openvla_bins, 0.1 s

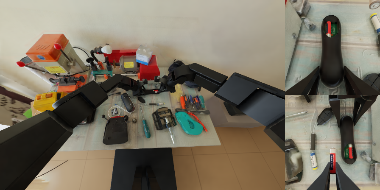R 120 -28 593, -44 45 78, -2 -87 50, 9. L 14 -23 680, 69 30 66, 8 87 -48, 42. Base. Camera 594, 1 -49 -87

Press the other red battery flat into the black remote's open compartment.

133 123 135 126 128 124 8 128 128 128 128 128 128 90 128 128 128
